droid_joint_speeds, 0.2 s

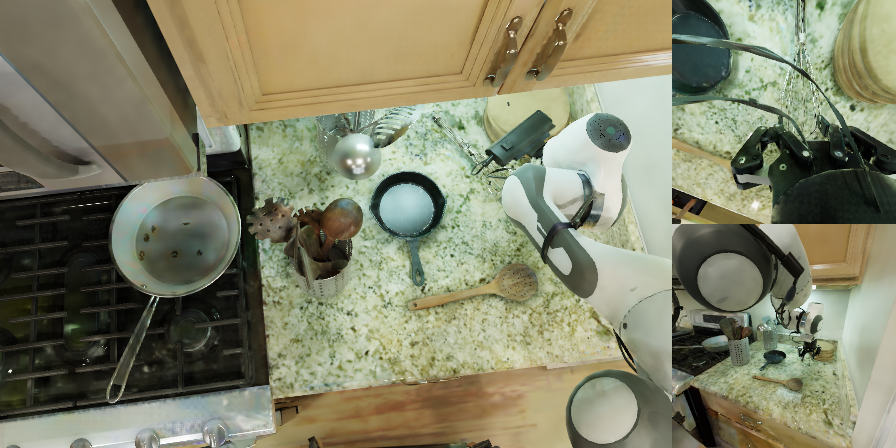R joints -60 54 44 -90 -36 132 139, 656 -284 51, 11 8 -99, 56 -83 0, 62. Camera 263 112 1104, 31 -1 -95, -5 -100 -1

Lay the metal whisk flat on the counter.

[0.00, 0.00, 0.00, 0.00, 0.00, 0.00, 0.01, 0.00]
